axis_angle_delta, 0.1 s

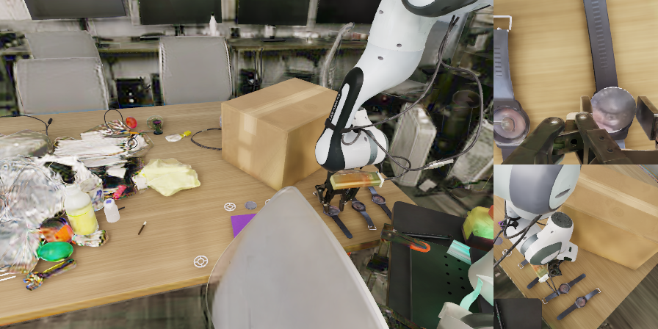R 363 -270 32, -3 3 -100, 83 56 -1, 41. Camera 309 544 700, 35 -76 -55, -90 -43 3

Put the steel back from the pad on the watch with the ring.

position: 1.1 -1.3 1.0; rotation: -0.66 -0.72 0.22 2.6; gripper: 0.1
